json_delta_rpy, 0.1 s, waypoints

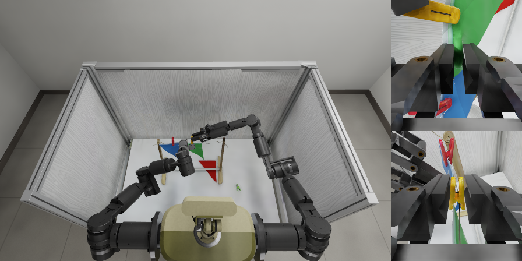R 542 57 482, -3 89 -45, 97 -9 -24, 15. L 506 107 446, 58 2 -81, -80 -14 -58, 8. Camera -124 26 1543, 56 2 -83, 1 -100 -1

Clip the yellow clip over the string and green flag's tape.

{"right": {"position": {"x": 0.0, "y": 0.1, "z": -3.3}, "rotation": {"roll": -0.2, "pitch": 0.3, "yaw": -0.9}, "grip": 0.18}, "left": {"position": {"x": 0.0, "y": -0.1, "z": 0.4}, "rotation": {"roll": -0.1, "pitch": 0.1, "yaw": 0.0}, "grip": 0.00}}
